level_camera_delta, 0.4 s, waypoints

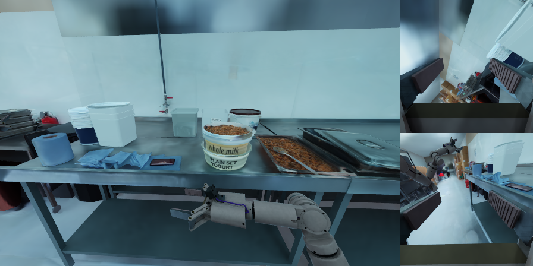R -66 321 315, -95 13 29, 31 10 95, 81. L -776 72 510, -42 -29 86, 38 81 46, 81. Base. Head 0 19. Camera 452, 0 33 94, 100 1 0

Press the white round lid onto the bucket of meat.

R499500500499500501500 L500500500501500501500 B513516500
